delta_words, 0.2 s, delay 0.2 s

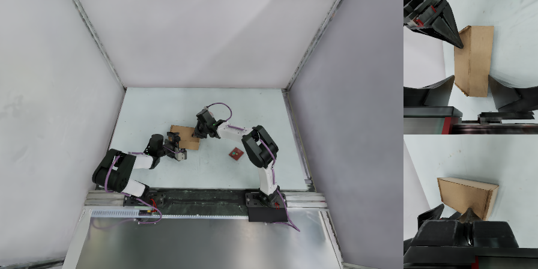R -56 919 531, -48 75 45, 83 56 -4, 0. L -145 930 493, 68 48 56, -4 78 -62, 88. Camera 985, -1 87 50, 100 1 0

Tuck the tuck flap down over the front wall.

R right 3 down 5 tipright 1 L right 2 up 8 away 3 tipaway 2 tipright 1 close 1
